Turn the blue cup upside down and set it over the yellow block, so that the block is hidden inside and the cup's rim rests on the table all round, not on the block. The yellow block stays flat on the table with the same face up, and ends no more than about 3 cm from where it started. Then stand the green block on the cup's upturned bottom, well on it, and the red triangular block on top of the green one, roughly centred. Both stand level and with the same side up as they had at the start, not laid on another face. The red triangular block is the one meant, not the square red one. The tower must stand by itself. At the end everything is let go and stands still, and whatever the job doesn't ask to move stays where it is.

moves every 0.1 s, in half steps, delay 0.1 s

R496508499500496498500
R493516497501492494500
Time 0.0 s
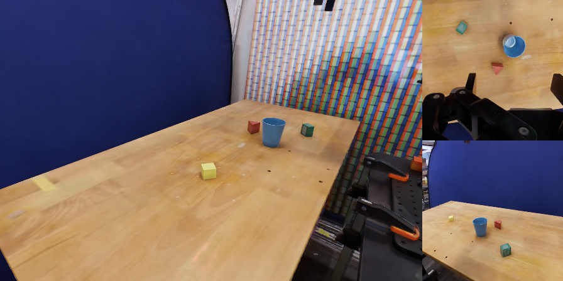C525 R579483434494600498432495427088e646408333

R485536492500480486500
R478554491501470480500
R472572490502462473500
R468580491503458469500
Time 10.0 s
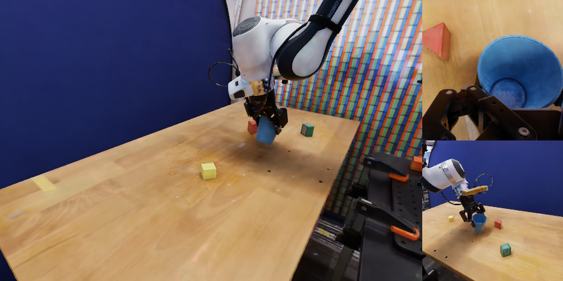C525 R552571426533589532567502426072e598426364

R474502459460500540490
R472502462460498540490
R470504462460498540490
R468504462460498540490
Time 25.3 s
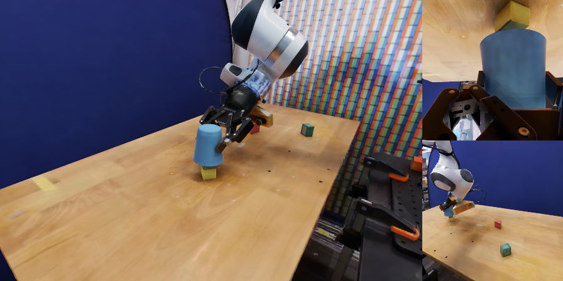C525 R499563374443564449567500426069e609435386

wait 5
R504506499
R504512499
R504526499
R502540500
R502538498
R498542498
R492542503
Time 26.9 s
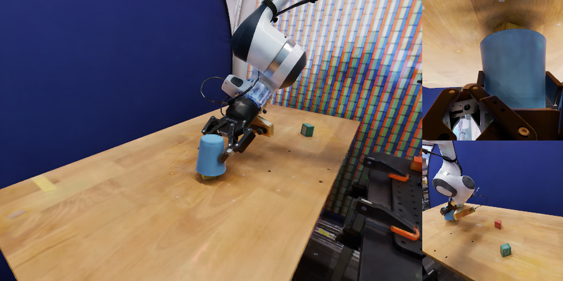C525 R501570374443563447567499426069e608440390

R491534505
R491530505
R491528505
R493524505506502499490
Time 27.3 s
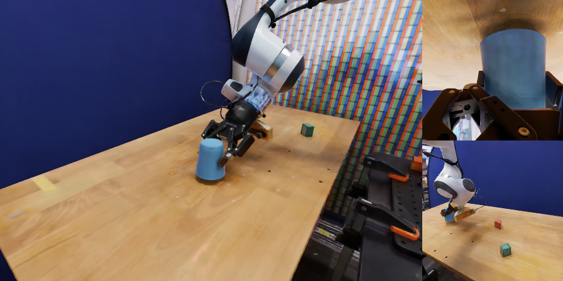C525 R501573374443563447567499426069e607442391

R493522505506502499490
R493518505
R493516505
R493514505
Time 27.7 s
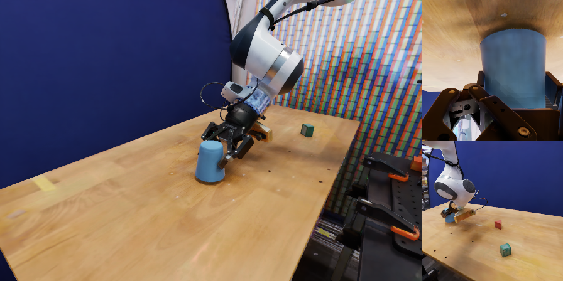C525 R501574374443563447567499426069e607443392

R493514505
R494512503
R496508501
R498504500
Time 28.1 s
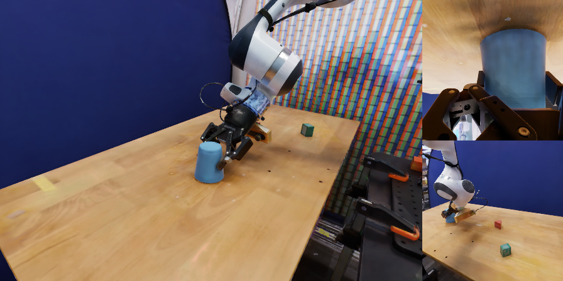C525 R500575374443564449567500426069e606444392

hold
hold
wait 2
R502500500500500500520
R502500500500500500520
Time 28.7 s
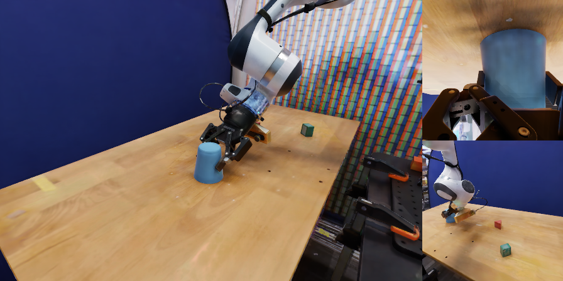C525 R500576374443565449567501426069e606444392

R502500500500500500520
R502500500500500500512
hold
hold
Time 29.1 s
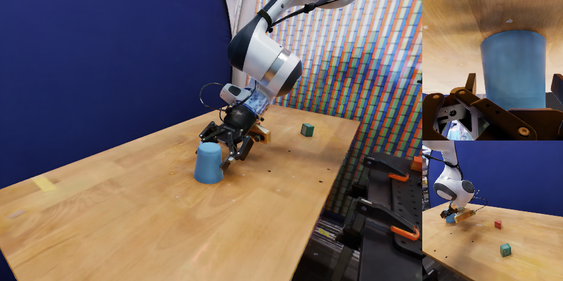C525 R500576375443565450567501425089e606444392

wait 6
R507492505
R511484508500502498500
R523464519497506496500
R534446527497510494500
R547430533497514490500
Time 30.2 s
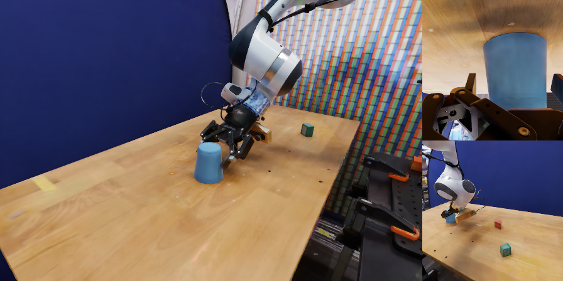C525 R500576376442565450566501425089e606444392

R558420534494516489500
R570428536491524483500
R578442537491530479500
R587460538488536475500
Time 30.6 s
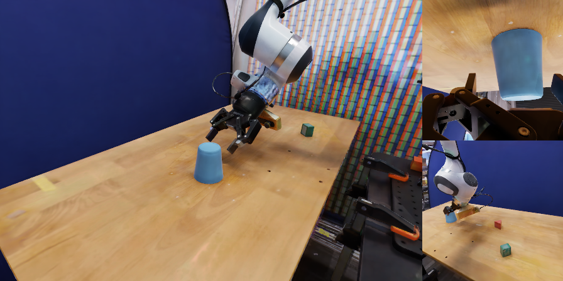C525 R507568385440567456557498418089e612436388

R589472537488540475500
R589482541488544473500
R590486547490546471500
R591490551492548471500
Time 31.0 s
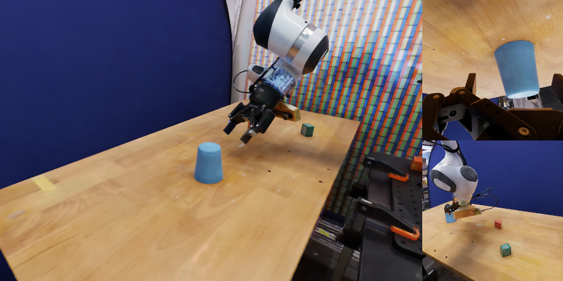C525 R518565392439571465539488409089e617428382

R589490551492548471500
R587488552492550471500
R587488554492550471500
R585488554492550473500
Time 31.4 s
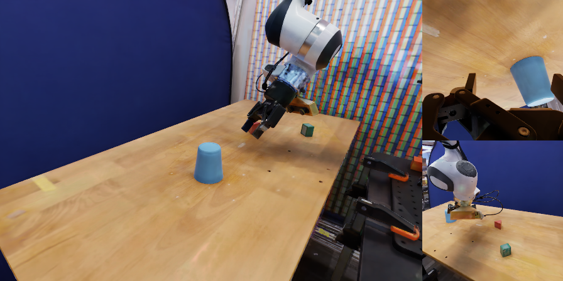C525 R529566401442578476514480403089e619424377

R585488554492550473500
R585488552492550473500
R585488552492550473500
R582488550492548473500
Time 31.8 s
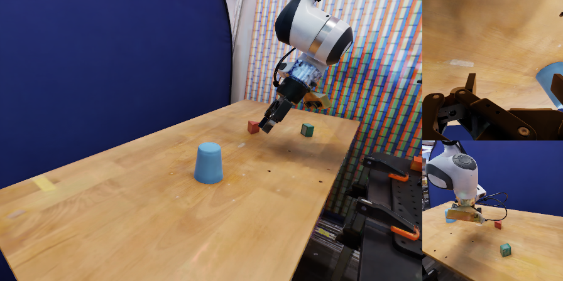C525 R541566411447584487486476404089e621421373

R582490550492546471500
R580490549492546471500
R580490549492546471500
R578490549492548473500
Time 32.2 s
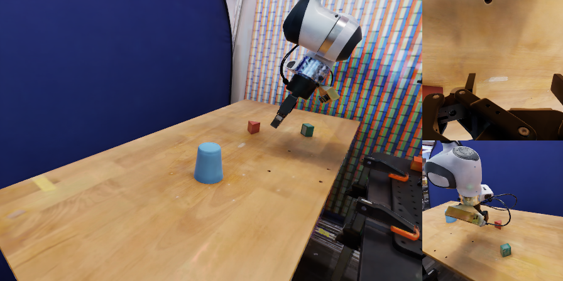C525 R552567419454589494464475410089e621419370

R580492549492548473500
R580492549492548473500
R578492547492548473500
R578492547492550473500
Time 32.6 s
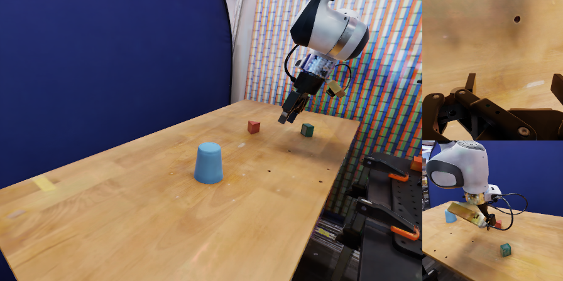C525 R565567429467594500438478424089e622418368

R576494545492550473500
R576494545492550475500
R574494546490548475500
R570494546490546475500
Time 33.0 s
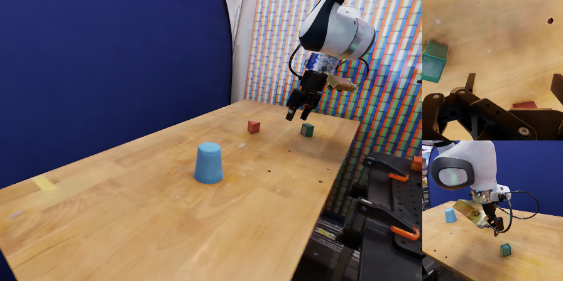C525 R578567438479598504419485443089e621418368

R561494541489542477500
R547496533489536481500
R538500527491530483500
R532504522492526485500
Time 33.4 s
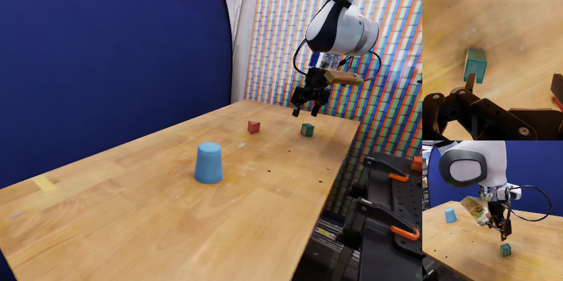C525 R587566445489599504408492461089e621418368

R529508518492522485500
R524508515492518487500
R522508513492516489500
R518506509492512489500
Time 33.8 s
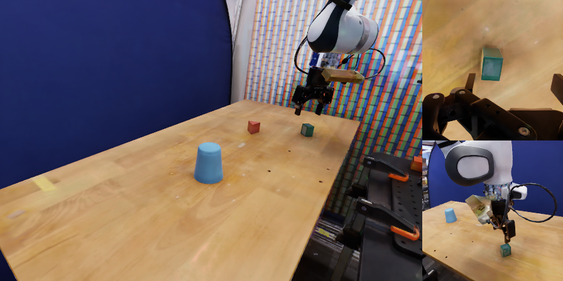C525 R591566448494600504405495471089e621419369

R517506508492510489500
R517506508492510489500
R518506509492512489500
R515506508495510491500
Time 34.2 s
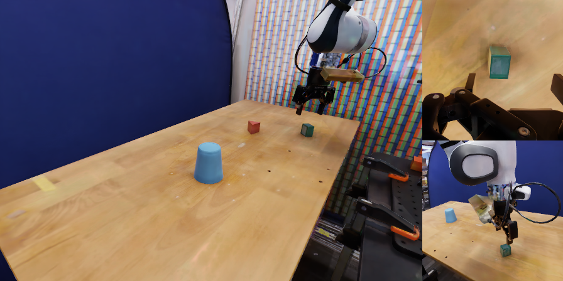C525 R593566450496600503403497475089e620419370

R511506504495506491500
R508506499495504493500
R506504497495502493500
R506504497495502493500
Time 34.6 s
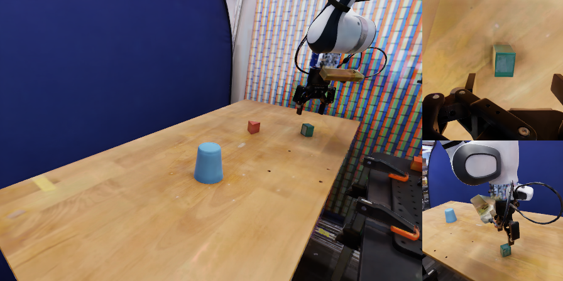C525 R594566451497600502403498478089e620420371

R506504497495502493500
R504504497495502495500
R502504500
hold
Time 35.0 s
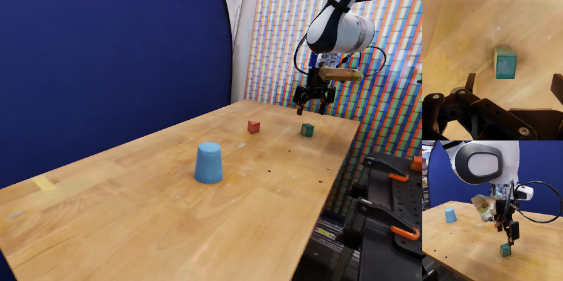C525 R595567451500600501402500478089e619420371

hold
hold
hold
hold
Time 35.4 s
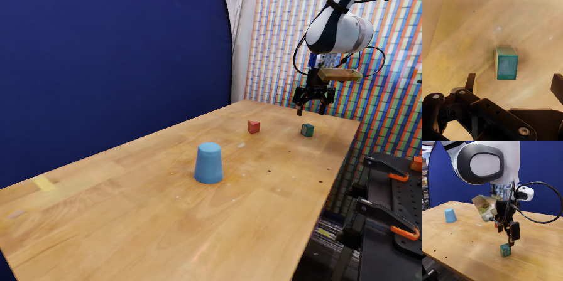C525 R595567451500600500402500479089e619420372

R500506498500500500469
R500514498500500500469
R502532500500500500472
R502544502502500500482
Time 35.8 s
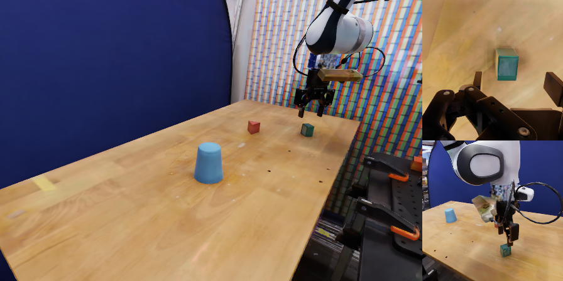C525 R595568451501600499402500479071e619421372

R499548506502500502492
R497546509
R494540511
R492534511505500505500
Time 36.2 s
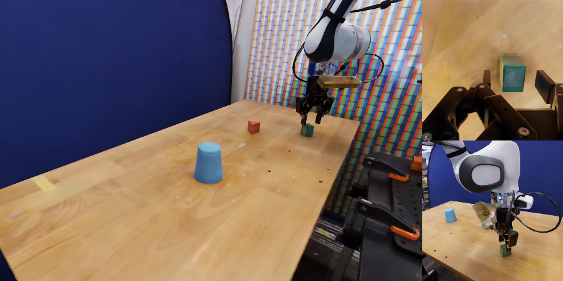C525 R597574450503600498402502479057e617423375

R489528510505500505500
R489524510505500507500
R491518509505500507500
R491518509505500507500
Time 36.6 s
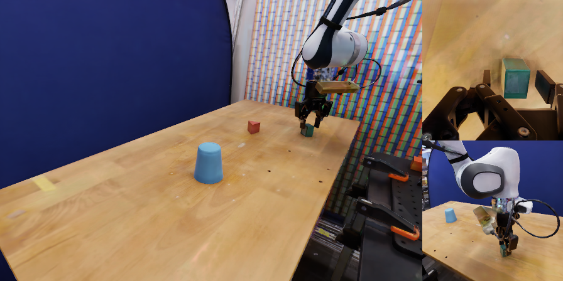C525 R596577450503600498402503479058e615426378

R493520509505500507500
R491516507503500508500
R491512507503498508500
R491508507503498508500
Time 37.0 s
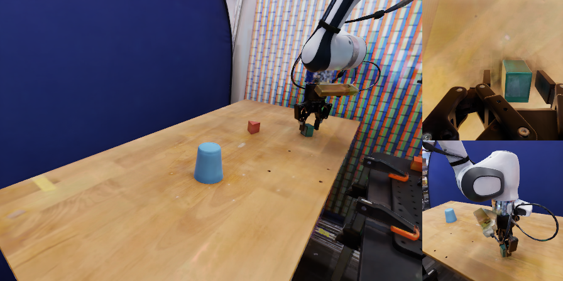C525 R596579450503600498402503479058e615427379

R493504507505498507500
R493504507505498507500
R493504507505498507500
R496504503503500506500
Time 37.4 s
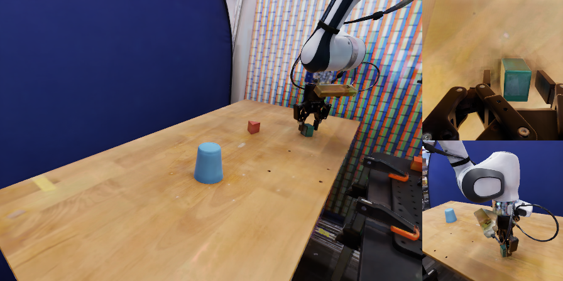C525 R596580451502600499402502479058e615427379

hold
hold
hold
R499498496
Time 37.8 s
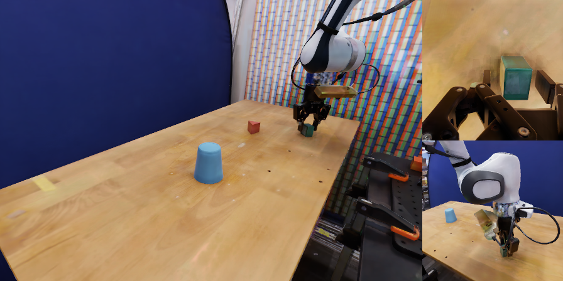C525 R595580452500600500402500479058e615427380

hold
hold
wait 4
R500496498500500500460
R500498498500500500460
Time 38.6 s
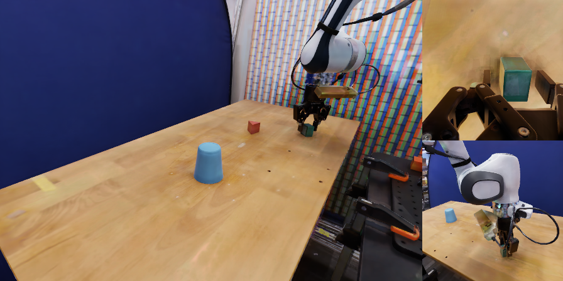C525 R595581451500600500402500479056e615427380

R500498498500500500460
R500496500500500500460
R500496500500500500465
R500498500500500500473
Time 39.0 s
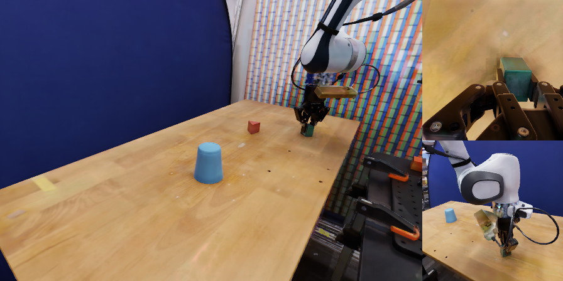C525 R595581451500600500402500479028e615427380

R500498498500500500473
R502500498500500500473
R500500500
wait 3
R500490500
R498480500
R486466490
R476456477
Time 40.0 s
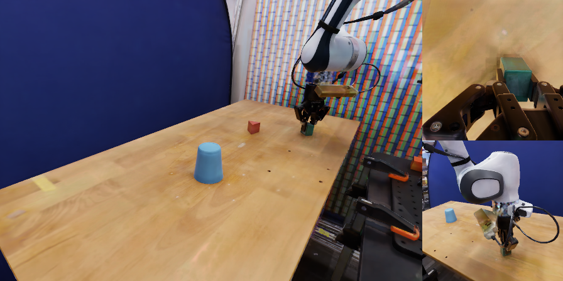C525 R595579452499600501402500479028e615426379

R459458458
R447464443
R439470432495502497490
R437474431495502495490
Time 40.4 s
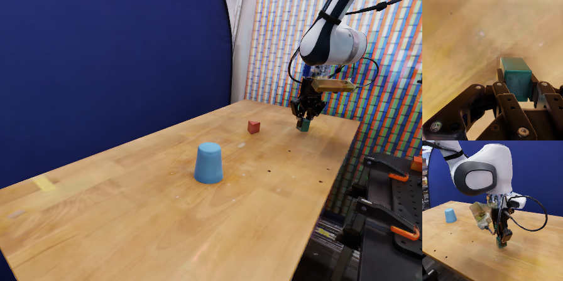C525 R588574447498600502403498478028e615423374

R439476430495502495490
R442476434497502494490
R442476436497502494490
R442476436497502494490
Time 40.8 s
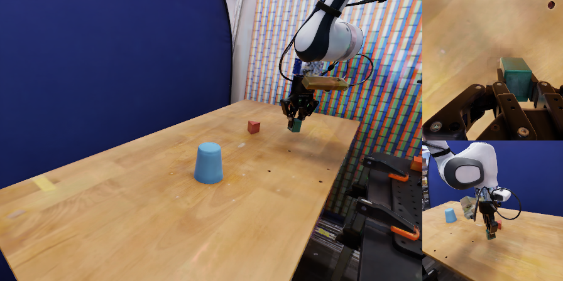C525 R576571437497600501403498478028e613421368

R442476436497502492490
R442476436497502492490
R440476438497502494490
R440476438497502494490
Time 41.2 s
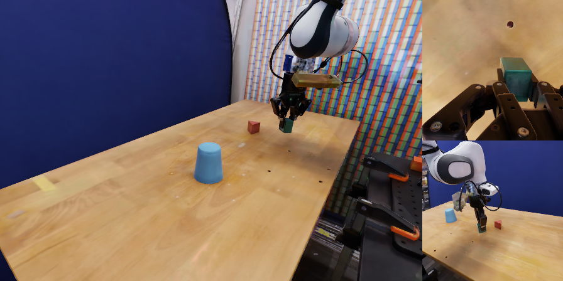C525 R565568428498600501402498478028e611419363

R440476438497502494490
R438478438499502494490
R436478439499500494490
R436478439499500494490
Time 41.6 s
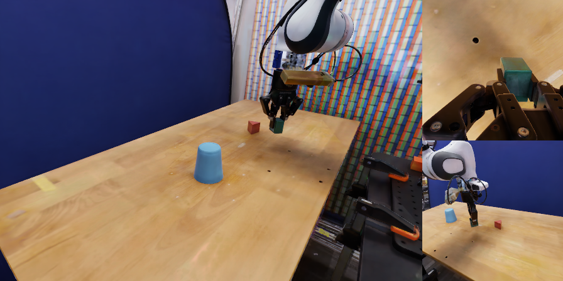C525 R554565419497600501402498478028e610417358

R437478441499502492490
R435476443499502492490
R431476448499502492490
R429478448499502494490
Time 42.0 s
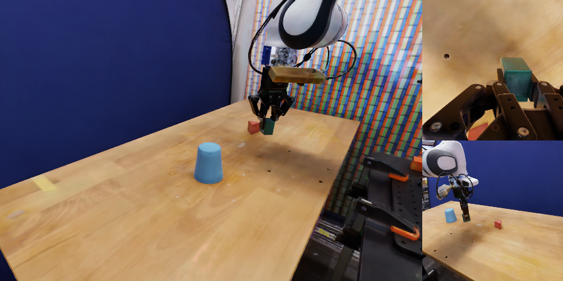C525 R543562409497600500403497478028e609417354

R430478450499502494490
R432480450501502492490
R432480450501502492490
R430480450501502492490
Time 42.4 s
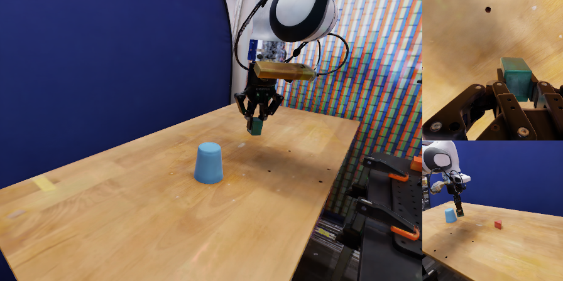C525 R532559399497600500403497477028e607417351

R428482450501502492490
R426484452501502492490
R426488452501502492490
R424494455501502492490
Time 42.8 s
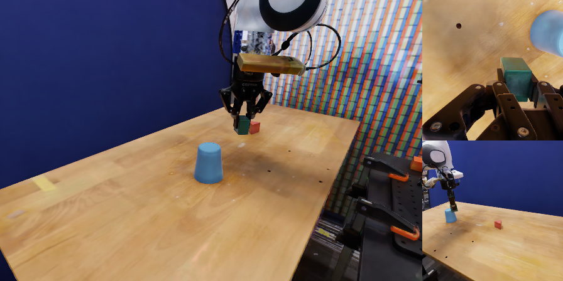C525 R521555390496600500403496477028e606417348

R427502456503502491490
R432508462502502490490
R448514475502504490490
R455518482502504490490
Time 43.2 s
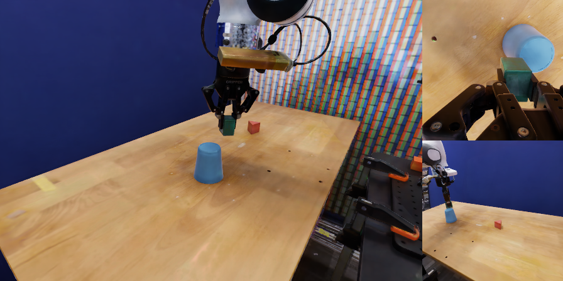C525 R512552382496600499403496477028e603418347

R462522490503504491490
R467522493503502491490
R471522494503502491490
R477524497503502491490
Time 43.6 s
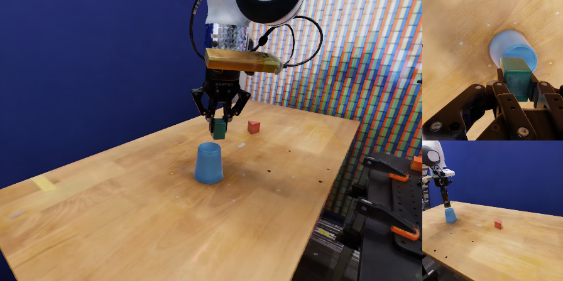C525 R506553377497600499403496478028e599420346

R482526501503502491490
R484528502503502491490
R484528502503502491490
R486530504503502491490
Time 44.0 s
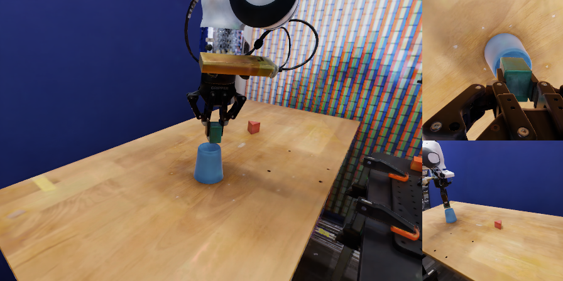C525 R504555376497600499403497478028e597421347

R489530506503502493490
R491526507503502493490
R491520507505502493490
R489516510505502495490
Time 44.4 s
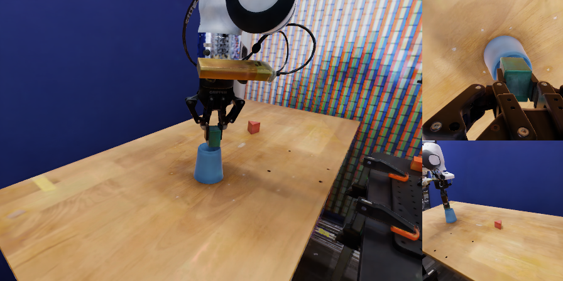C525 R503557375498600498403498478028e595422347

R489514510505502495490
R489514510503502495490
R491514509503502495490
R493514507
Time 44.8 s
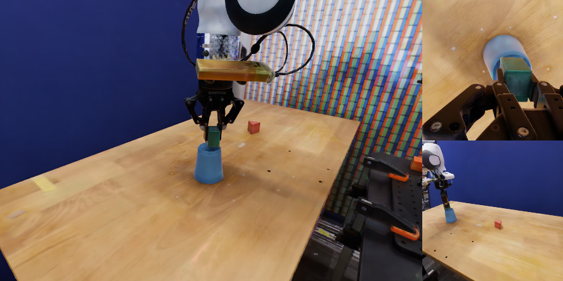C525 R503558375498600499403498478028e595423347

R495510505
R498506502
hold
R502496500
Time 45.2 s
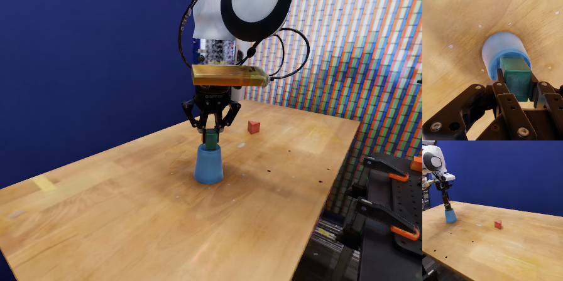C525 R502560376500600500402500478028e593424348

R504496499
R504498499
R504498499
R504498499
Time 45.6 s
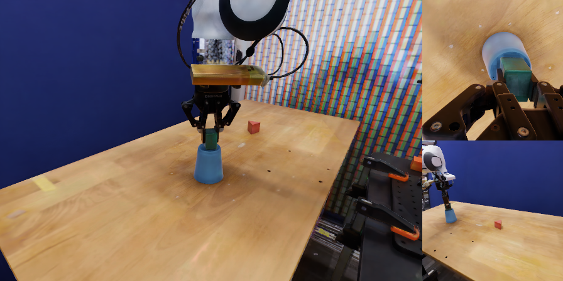C525 R502559376500600500402500478028e593424348

R504498499
R504498499
R504498499
R504498499
R504498499500500500540
R504498499500500500540
R504498499500500500540
R504498499500500500540
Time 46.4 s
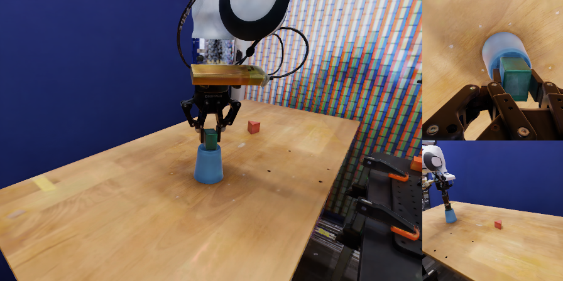C525 R502559376500600500402500478041e593424348

R504498499500500500540
R504498499500500500534
R502498500500500500525
R502498500500500500516
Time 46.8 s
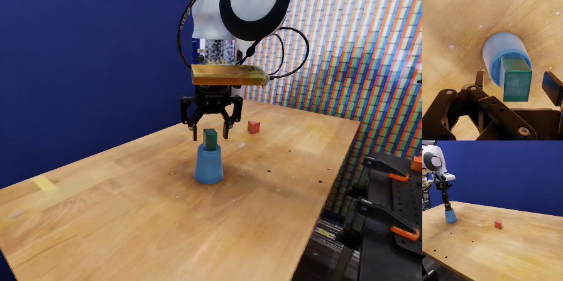C525 R502559376500600500402500478077e593424348

R500498500500500500507
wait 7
R500490500
R500482500
R500460502
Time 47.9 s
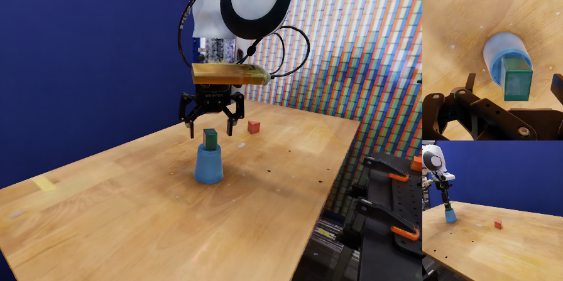C525 R502559376500600500402500478088e593424348

R503444506
R509446521
R517454534
R528480554
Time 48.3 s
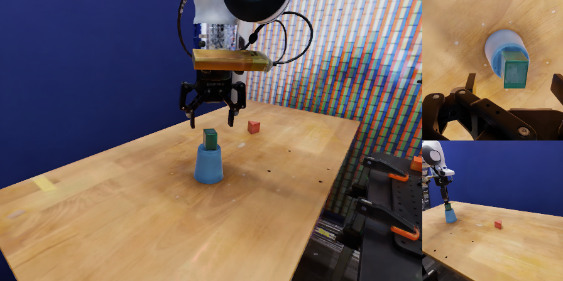C525 R503552378500600500402500479088e597421347

R539502569
R546516578
R547522582
R542522581500498502500
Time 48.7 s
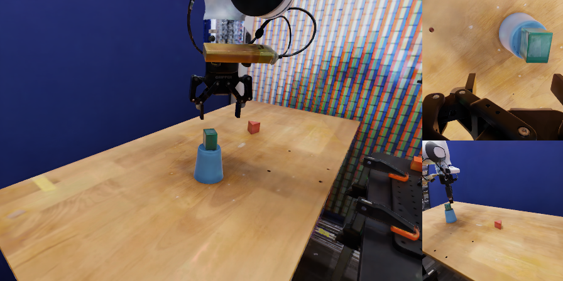C525 R509551387502600500402502480088e599420349

R538522579
R534524580
R530526580501500506500
R529528583501500506500
